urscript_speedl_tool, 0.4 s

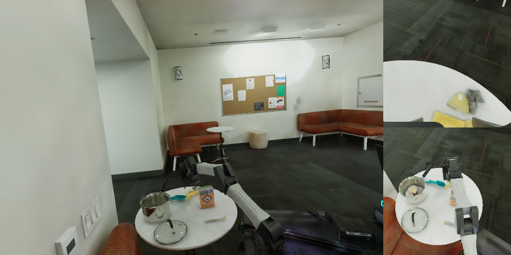R -68 580 1236, -33 60 73, 89 -7 45, 74. Camera 646, -1 14 99, 100 9 0

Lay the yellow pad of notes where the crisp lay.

speedl(in_tool([-0.022, -0.001, 0.011, 0.00, -0.04, 0.00]), a=5)
rq_move(0)
